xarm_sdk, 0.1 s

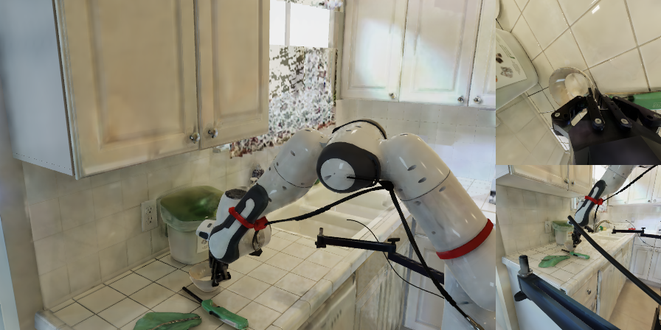R 708 23 53, 33 -7 -94, -84 43 -33, 13. Camera -83 863 736, 60 -76 -25, -79 -62 0
arm.set_servo_cartesian([707.8, 22.8, 52.8, -160.9, 4.9, -115.1])
arm.set_gripper_position(124)

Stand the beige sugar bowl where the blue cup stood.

arm.set_servo_cartesian([706.8, 24.3, 52.4, -161.5, 4.8, -114.6])
arm.set_gripper_position(0)
